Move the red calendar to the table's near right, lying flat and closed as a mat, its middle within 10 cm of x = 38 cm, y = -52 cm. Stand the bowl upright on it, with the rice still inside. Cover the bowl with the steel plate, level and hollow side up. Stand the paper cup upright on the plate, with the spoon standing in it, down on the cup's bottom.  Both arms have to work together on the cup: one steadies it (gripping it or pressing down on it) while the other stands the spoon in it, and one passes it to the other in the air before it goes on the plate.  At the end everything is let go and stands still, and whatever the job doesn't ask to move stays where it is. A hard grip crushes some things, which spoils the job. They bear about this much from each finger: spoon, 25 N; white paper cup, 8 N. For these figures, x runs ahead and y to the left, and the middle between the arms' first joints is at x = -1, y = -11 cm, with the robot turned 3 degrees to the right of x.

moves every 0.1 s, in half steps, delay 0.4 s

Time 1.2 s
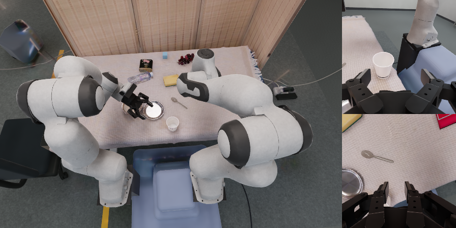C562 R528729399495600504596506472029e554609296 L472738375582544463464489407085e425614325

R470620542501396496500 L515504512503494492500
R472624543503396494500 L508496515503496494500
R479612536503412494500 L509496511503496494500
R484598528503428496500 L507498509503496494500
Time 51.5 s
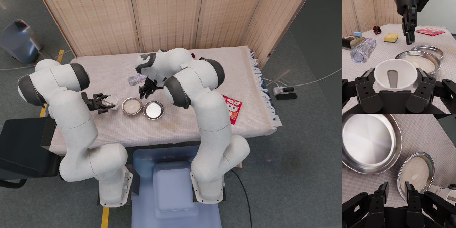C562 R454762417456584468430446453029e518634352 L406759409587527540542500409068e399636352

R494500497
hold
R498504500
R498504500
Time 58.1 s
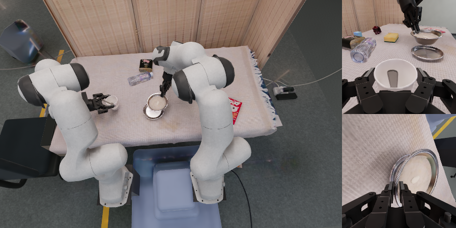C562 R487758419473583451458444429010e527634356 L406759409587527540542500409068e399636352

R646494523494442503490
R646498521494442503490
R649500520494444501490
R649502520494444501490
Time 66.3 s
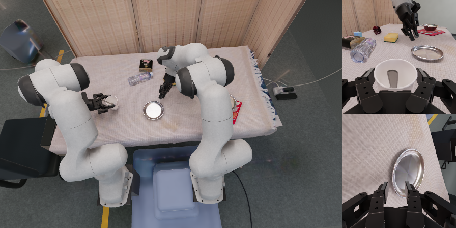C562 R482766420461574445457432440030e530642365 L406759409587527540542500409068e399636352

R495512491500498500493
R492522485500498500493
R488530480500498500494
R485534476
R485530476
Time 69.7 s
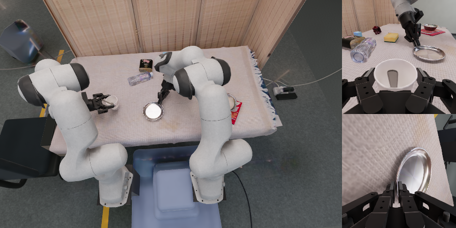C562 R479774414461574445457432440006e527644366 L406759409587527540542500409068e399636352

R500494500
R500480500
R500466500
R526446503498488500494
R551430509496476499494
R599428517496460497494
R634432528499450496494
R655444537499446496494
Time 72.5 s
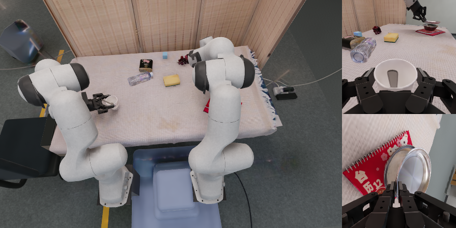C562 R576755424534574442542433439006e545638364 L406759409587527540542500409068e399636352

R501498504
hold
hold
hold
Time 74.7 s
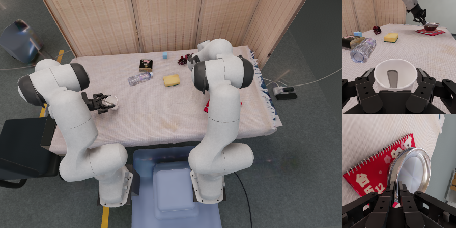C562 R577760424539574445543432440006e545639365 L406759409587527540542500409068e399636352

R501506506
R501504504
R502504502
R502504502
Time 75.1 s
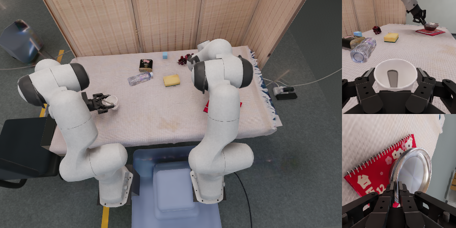C562 R577761424539573444542432440006e545640366 L406759409587527540542500409068e399636352

R502504502
R502504502502500502540 L500496500
R502504502502500502540 L500492500
R502504502502500502540 L500476500
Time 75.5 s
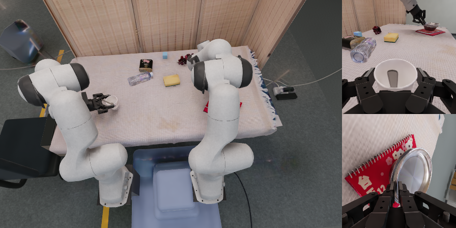C562 R577761425539573444542432440006e545640366 L406759409587527540542500409068e399636352

R500502498500500500540 L500460500
R496496499500500500540 L522444503500504500500
R494492499500500500540 L546432504500506500500
R489480509500500500529 L586432505500510500500
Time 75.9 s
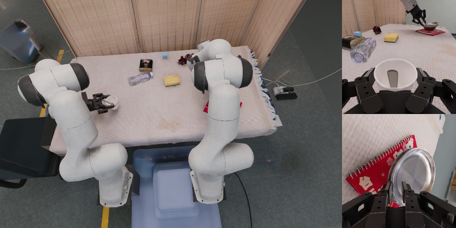C562 R577761425539573444542432440025e545640366 L406759409587527540542500409068e399636352

R486470514500500500516 L621438504498514502500
R481456522 L645450501497514504500
R474444527 L651460502497514504500
R475448519490516513500 L651464506499512504500
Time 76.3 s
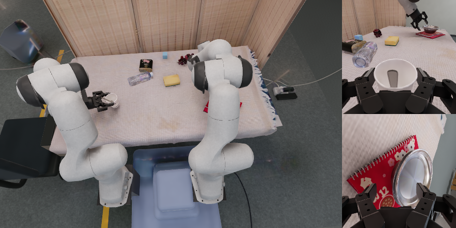C562 R577762425539574445542432440075e545641367 L408754411588526540541500409068e400634350

R475458509482530528500 L644468509499508504500
R474468499477548549500 L640472510499506504500
R478478495476560563500 L638472510499506504500
R480482497482566574500 L638474508499506504500
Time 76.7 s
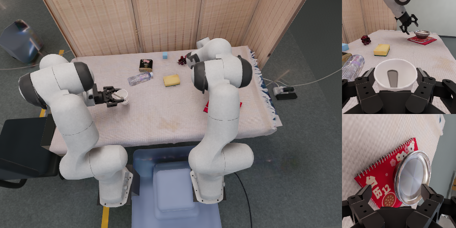C562 R575758429539574445542433439085e545641367 L427748413592525530531499405068e407628347

R480482499488568579500 L636476508499506504500
R472478500497566580500 L636478508499508504500
R466472500503566581500 L636478508499508504500
R460468497514564578500 L636480512499508504500
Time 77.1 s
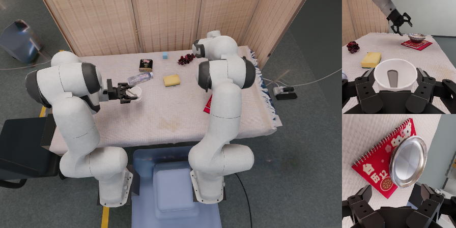C562 R572753428510573432540435436085e552645370 L448744416594525523524500403068e415625345

R458464495522564578500 L635480518499508504500
R457462490531564573500 L634482522499508504500
R456462484538568567500 L634484522499508504500
R454458480546570561500 L634488524500508502500
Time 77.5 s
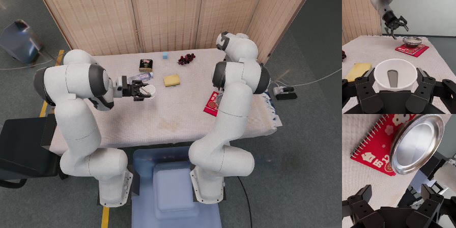C562 R572752428459566437536448422085e567651371 L469742418595525517517500401068e422624344

R451452475551570555500 L634494524500508502500
R453454476547560542500 L636502526500508502500
R455458476540552532500 L637508528500508502500
R460462483526534518500 L639512528500510502500
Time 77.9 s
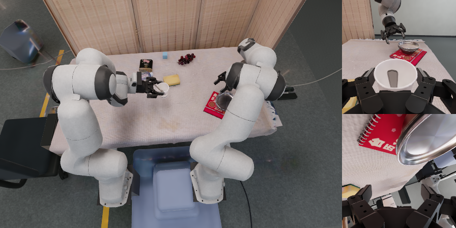C562 R570752429420550466522471407085e580649365 L490738420596526510510500401068e428624344

R467466488517520508500 L639512528500510502500
R473466494510510501500 L641514531500510502500
R478466499508508499500 L641514531498508502500
R480468501508508501500 L643514531498508502500
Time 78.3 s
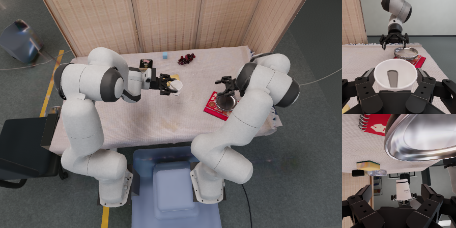C562 R567751427406533500497494400085e585643357 L510735422597526503503500400068e434626346

R482470498508508501500 L643516529500508502500
R485476492506506501500 L624518524500508502500
R487484490 L604520520500506502500
R491492491 L565522515
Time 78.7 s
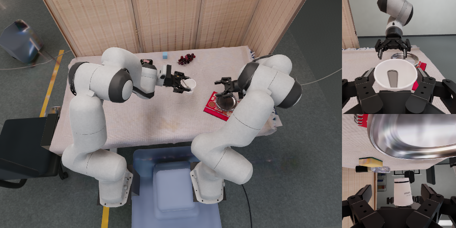C562 R566750426405531505493497400085e585640355 L530735424596526496496500400068e441631350

R495500493 L533520512
R498506498 L513518510
R500508502 L503514506
R501506504 L504510503
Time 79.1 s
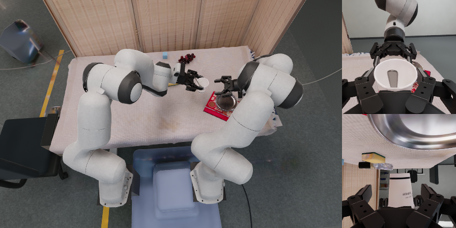C562 R564746426405531509490500400085e584637353 L548735426596525491491500400068e448637354

R503506504 L502510502
R503506504 L504508501
R503504504 L504508499
R503504504 L504506499
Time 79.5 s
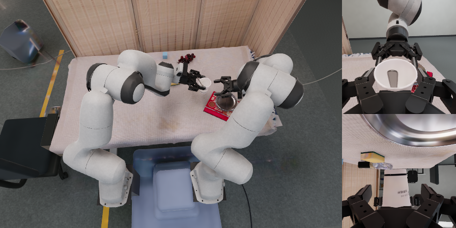C562 R563746425405531510490500400085e583636352 L551736427596525491491500400068e449639355

R503504504 L504504497
R501504504 L504502499
R501504504 L502500498
R501504504
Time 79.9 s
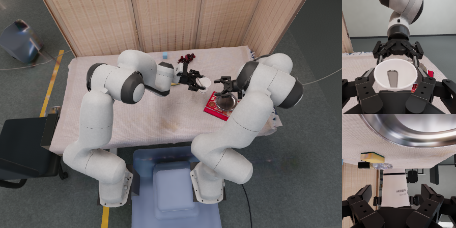C562 R563746425405531510490500400085e583636352 L550737428596526492492499400068e449640355

R501504504
hold
hold
hold
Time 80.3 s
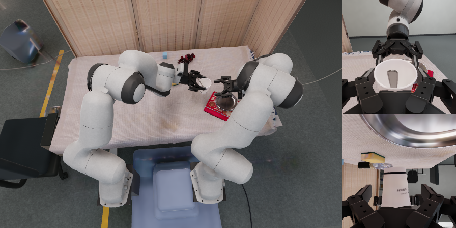C562 R563746425405531510490500400085e583636352 L551737427596527491491499400068e450640355

R498496498
R498494498
R498494498
R500496498
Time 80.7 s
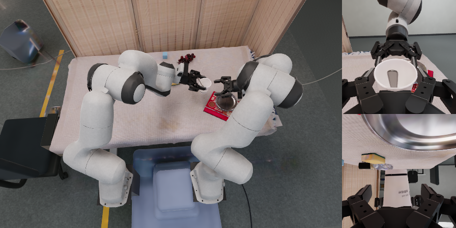C562 R564747426405531509490500400085e583637353 L551737427596527491491500400068e450640355

hold
hold
R473500503
R453502506
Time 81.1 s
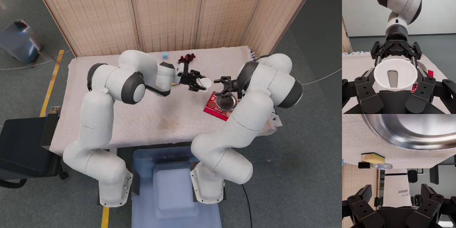C562 R563747426405531509490500400085e583637353 L551737427596527491491500400068e450640355

R438502508
R435506506
R441506500
R452504498
R464502495
R473498492499504496500
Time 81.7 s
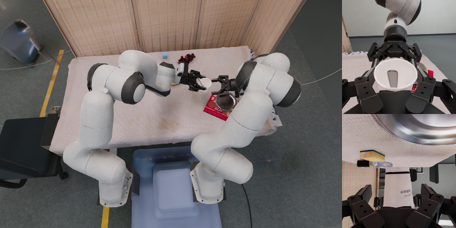C562 R558746428405529508491500400085e582637354 L551737427596527491491500400068e450640355

R475496493499504494500
R477496493499504494500
R475494493499504494500
R473494490499504494500
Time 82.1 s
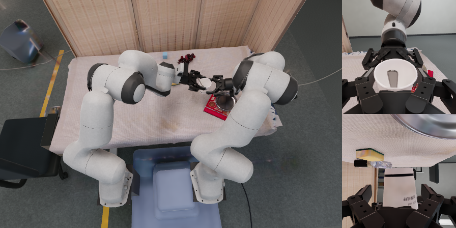C562 R551747429404529507492500400085e580637355 L551737427596527491491500400068e450640355

R479492491499504494500
R485492490499504494500
R489492489499504494500
R493492489499504494500
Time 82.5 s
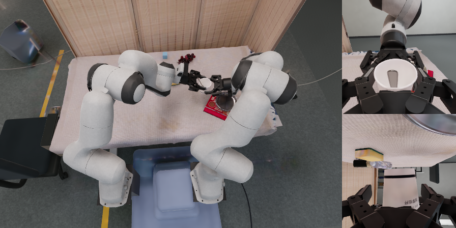C562 R549748429404529507492500400085e579637356 L551737427596527491491500400068e450640355

R493494489499504496500
R493492489
R495494491
R497496496
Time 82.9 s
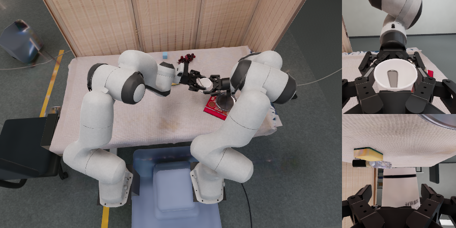C562 R547748429405529507492500400085e578636355 L551737427596527491491500400068e450640355

hold
hold
R503502504
R503504504500500500476
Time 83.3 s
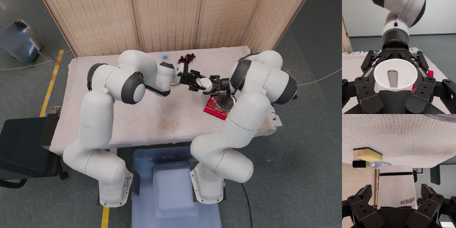C562 R546747428405531508491500400085e577634354 L551737427596527491491500400068e450640355

R503504504500500500476
R503502504500500500477
R501502504500500502493
hold
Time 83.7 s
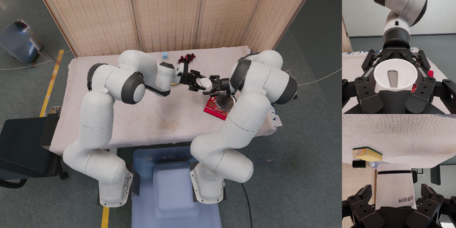C562 R546746428405531509491500400084e577633353 L551737427596527491491500400068e450640355

hold
hold
hold
hold
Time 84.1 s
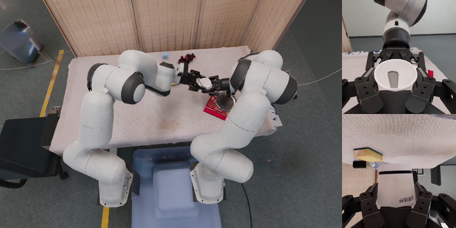C562 R546747428405531509491500400061e577633353 L551737427596527491491500400068e450640355

hold
L498500500500500500517
L498500500500500500517
L498500500500500500515
hold
L496492499
L494484499
L480466499
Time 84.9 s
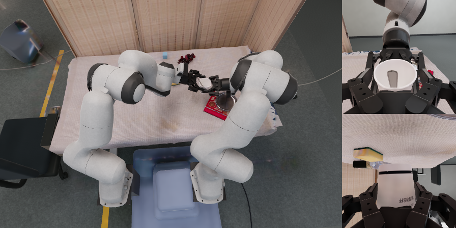C562 R547747428405531509491500400061e577634353 L551737427596527491491500400083e450640355

L466450500
L431434501
L401426501
R524498489500506500500 L369430501
